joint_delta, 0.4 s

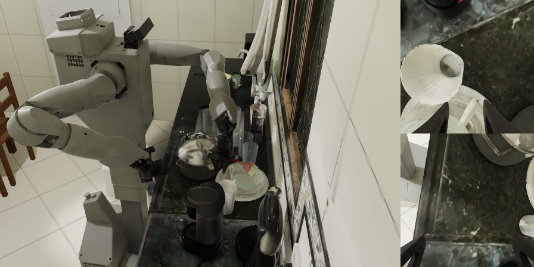R joints -34 -110 75 138 -12 4 26, 266 -304 197, 20 54 -82, 92 17 34, 89. L joints 86 9 -103 -83 37 41 48, 521 -226 198, -7 -32 -94, -94 35 -5, 35. Camera 646 -1518 1281, -14 81 -56, 99 16 0

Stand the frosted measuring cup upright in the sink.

R500500500500500500500501 L466488530524436505540501
